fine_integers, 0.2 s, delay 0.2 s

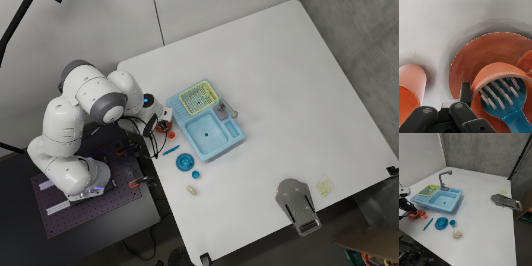R 382 153 52, 6 1 -100, -16 99 0, 58. Camera 380 -343 1449, 11 25 -96, 91 -42 0
38248,15274,5242,-2475,30746,84,5844

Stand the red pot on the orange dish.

38363,15478,3678,-2594,30727,88,1770
